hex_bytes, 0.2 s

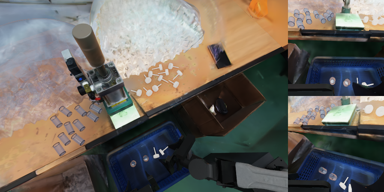R 96 692 -1, -75 52 42, 61 29 73, 73. L -24 686 -94, -38 51 77, 89 -4 46, 74. Camera 716, 0 93 36, 100 0 0

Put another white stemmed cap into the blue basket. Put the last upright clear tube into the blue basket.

7E38048078077F97EC0007F18038077F77E880C003
